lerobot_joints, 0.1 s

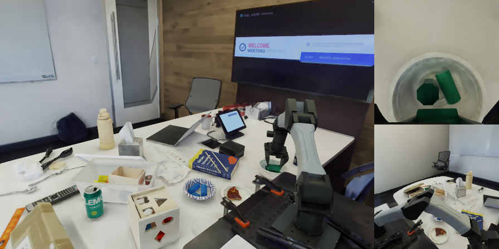R joints -57 153 119 -38 0 -1, 287 -439 70, 17 -25 -95, -83 -56 0, 57. Camera -100 571 642, 67 -65 -34, -69 -72 3
{"j1.pos": -56.9, "j2.pos": 153.4, "j3.pos": 119.2, "j4.pos": -38.1, "j5.pos": -0.3, "j6.pos": -0.6, "grip.pos": 77}

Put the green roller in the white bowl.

{"j1.pos": -56.8, "j2.pos": 156.2, "j3.pos": 119.1, "j4.pos": -36.8, "j5.pos": -0.4, "j6.pos": -0.1, "grip.pos": 30}
